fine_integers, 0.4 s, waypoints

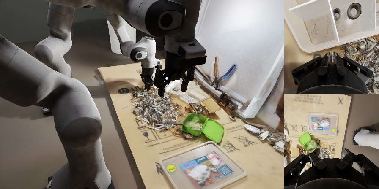R 329 -303 302, -3 1 -100, -100 1 3, 85. L 500 208 20, -1 0 -100, 19 -98 0, 17. Camera -20 -766 647, 38 76 -53, 90 -44 0
32892,-30311,30170,22021,-22182,-372,8498,50013,20785,2043,-31224,-3038,76,1688

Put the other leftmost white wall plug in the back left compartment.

32888,-30311,30166,22020,-22182,-374,8500,50042,20792,2046,-31228,-3007,47,0
